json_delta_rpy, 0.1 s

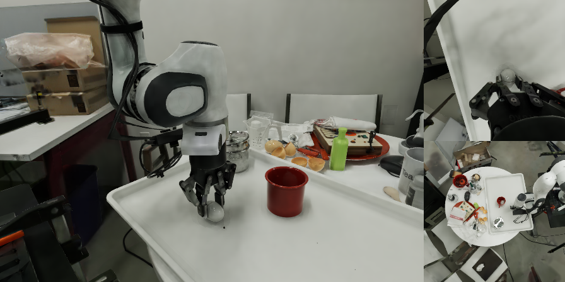R 475 29 29, 0 0 -100, 100 -5 0, 39. Camera 158 -363 403, 59 70 -39, 75 -66 -6

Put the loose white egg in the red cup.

{"arm": {"position": {"x": 0.1, "y": -0.5, "z": 9.0}, "rotation": {"roll": 0.0, "pitch": 0.0, "yaw": 1.5}, "grip": 0.00}}
